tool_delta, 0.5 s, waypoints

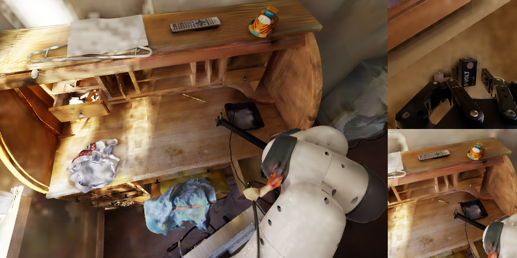R 399 991 279, -29 96 2, -91 -28 30, 43. Camera 1026, 0 87 49, 100 0 0

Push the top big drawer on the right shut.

R506511450500499498492
